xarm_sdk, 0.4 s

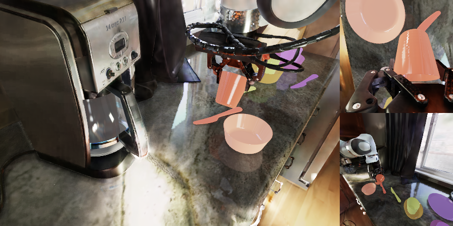R 481 28 118, 1 -21 -98, 99 16 -2, 75. Camera 256 542 424, 52 -60 -60, -75 -67 1
arm.set_servo_cartesian([480.8, 28.1, 118.0, -178.8, 12.2, 99.2])
arm.set_gripper_position(720)

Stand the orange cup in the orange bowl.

arm.set_servo_cartesian([421.5, 59.5, 132.6, -179.6, 28.6, 102.3])
arm.set_gripper_position(333)
